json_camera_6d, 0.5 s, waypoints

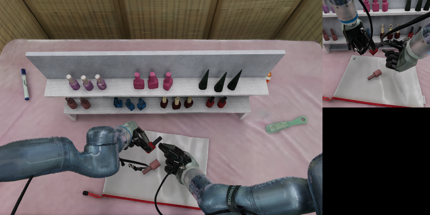R 2 117 729, -53 -81 26, 27 13 95, 25, tips -28 95 114, -47 121 133, -43 80 86, -55 81 70, -70 83 57. L -36 122 735, 78 44 45, -29 -39 88, 25, tips 5 95 116, 22 121 139, 25 80 89, 38 82 73, 54 83 61. Camera 857, 0 -36 -93
{"right": {"position": [0.002, 0.117, 0.729], "rotation": [0.806, -0.574, -0.148, 0.269, 0.131, 0.954], "gripper": 0.025, "thumb": [-0.028, 0.095, 0.114], "index": [-0.047, 0.121, 0.133], "middle": [-0.043, 0.080, 0.086], "ring": [-0.055, 0.081, 0.070], "little": [-0.070, 0.083, 0.057]}, "left": {"position": [-0.036, 0.122, 0.735], "rotation": [-0.559, 0.811, 0.174, -0.288, -0.386, 0.876], "gripper": 0.025, "thumb": [0.005, 0.095, 0.116], "index": [0.022, 0.121, 0.139], "middle": [0.025, 0.080, 0.089], "ring": [0.038, 0.082, 0.073], "little": [0.054, 0.083, 0.061]}}

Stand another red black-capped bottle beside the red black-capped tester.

{"right": {"position": [-0.013, 0.101, 0.733], "rotation": [0.786, -0.569, -0.242, 0.339, 0.070, 0.938], "gripper": 0.023, "thumb": [-0.028, 0.094, 0.114], "index": [-0.047, 0.121, 0.133], "middle": [-0.043, 0.080, 0.086], "ring": [-0.055, 0.081, 0.070], "little": [-0.070, 0.083, 0.057]}, "left": {"position": [-0.036, 0.122, 0.735], "rotation": [-0.559, 0.811, 0.174, -0.288, -0.386, 0.876], "gripper": 0.000, "thumb": [0.005, 0.094, 0.116], "index": [0.022, 0.121, 0.139], "middle": [0.025, 0.080, 0.089], "ring": [0.038, 0.082, 0.073], "little": [0.054, 0.083, 0.061]}}
